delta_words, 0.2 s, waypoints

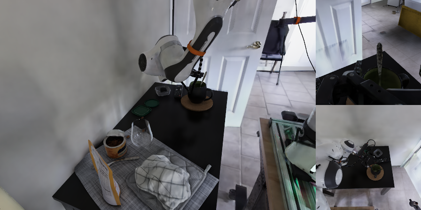R 186 350 840, 74 36 56, 60 0 -80, 88. Camera 545, -2 54 84, 100 3 0

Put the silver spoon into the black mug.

done
